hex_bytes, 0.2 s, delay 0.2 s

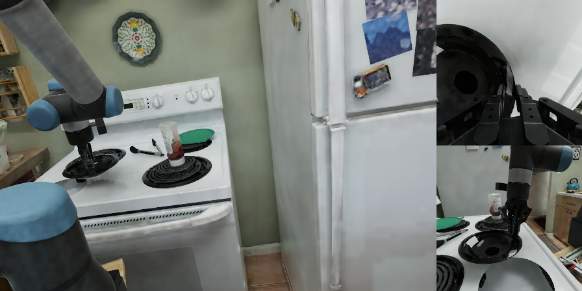R -471 348 860, -6 99 14, 41 15 -90, 16. Camera 420, -5 35 93, 99 14 0

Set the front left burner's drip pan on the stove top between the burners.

7EE80A7FC7FC7FC7F3FEF
